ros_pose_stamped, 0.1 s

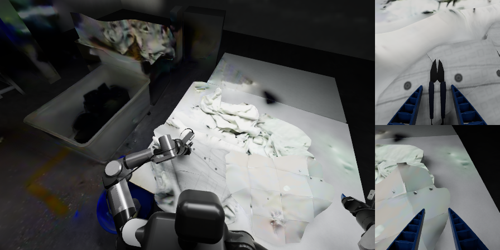R 241 -751 315, 72 -34 -61, -42 -91 0, 40. L 517 40 186, 56 -34 -76, -58 -81 -7, 47. Camera -41 16 1099, 63 3 -77, 9 -100 3
right_pose: {position: {x: 0.2411, y: -0.7511, z: 0.3148}, orientation: {x: 0.877, y: -0.195, z: 0.429, w: 0.096}}
right_gripper: {position: 0.0399}
left_pose: {position: {x: 0.5169, y: 0.0405, z: 0.1862}, orientation: {x: 0.888, y: -0.299, z: 0.341, w: 0.075}}
left_gripper: {position: 0.0472}

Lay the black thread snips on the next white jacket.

right_gripper: {position: 0.0400}
left_pose: {position: {x: 0.5173, y: 0.0410, z: 0.1878}, orientation: {x: 0.888, y: -0.298, z: 0.342, w: 0.075}}
left_gripper: {position: 0.0478}
